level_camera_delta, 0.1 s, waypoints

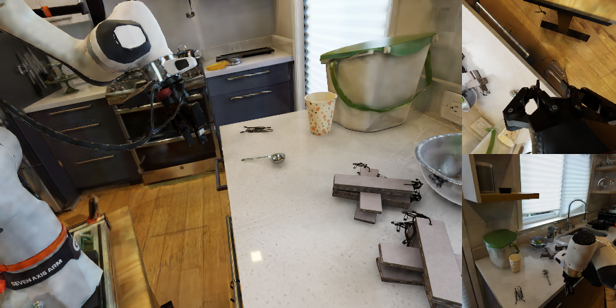R -141 285 597, 25 95 -17, -69 31 65, 58. Camera 369, -8 49 87, 99 17 0

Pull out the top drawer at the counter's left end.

R478543554483467475488
